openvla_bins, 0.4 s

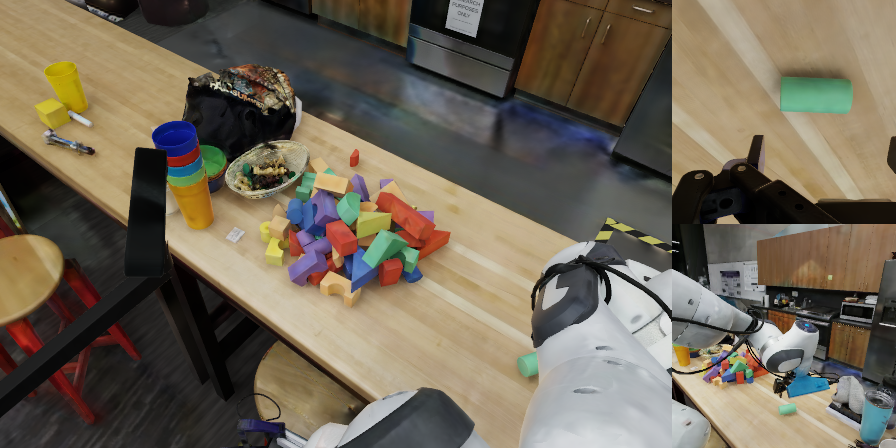R 395 208 854, -11 42 90, -94 26 -24, 87. Camera 883, 0 -68 -73

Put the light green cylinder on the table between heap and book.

128 128 129 128 129 128 255
